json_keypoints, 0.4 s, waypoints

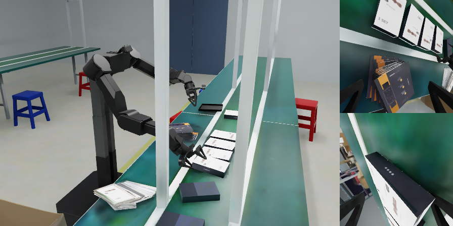R 658 -316 52, 73 19 -65, -68 9 -73, 98. L 491 182 210, 44 -47 -77, 14 -80 58, 99. Camera 993 -1665 832, -32 88 -34, 94 34 0
{"right": {"points": [570.5, -339.0, 130.1, 698.4, -321.2, 94.9, 618.3, -311.1, 8.2]}, "left": {"points": [438.8, 238.9, 302.3, 499.6, 134.6, 244.4, 482.5, 230.1, 176.1]}}

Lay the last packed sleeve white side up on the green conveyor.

{"right": {"points": [542.4, -338.4, 146.1, 671.1, -321.5, 112.4, 590.9, -312.5, 23.7]}, "left": {"points": [438.7, 238.8, 302.2, 499.6, 134.1, 244.5, 482.3, 230.5, 175.6]}}
